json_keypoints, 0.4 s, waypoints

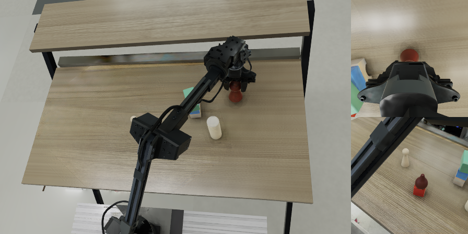R 391 -222 74, -4 2 -100, -10 -99 -2, 31. Camera -2 -249 766, 39 23 -89, 9 -97 -21
{"arm": {"points": [396.0, -224.9, 193.9, 393.7, -196.7, 74.5, 388.4, -247.2, 73.5]}}

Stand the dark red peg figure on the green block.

{"arm": {"points": [369.0, -147.6, 287.6, 366.6, -128.6, 167.4, 372.2, -168.4, 167.8]}}
